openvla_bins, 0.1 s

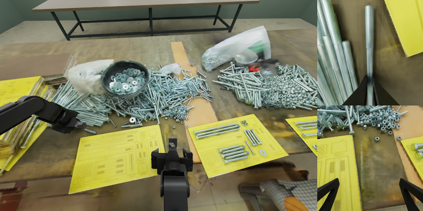R 50 186 489, 4 -22 97, 100 0 -4, 99. L -401 109 603, 8 49 87, -30 84 -45, 8. Camera 557, -1 -60 -80

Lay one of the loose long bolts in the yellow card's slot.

128 128 128 128 128 128 253 128 128 128 128 128 128 0
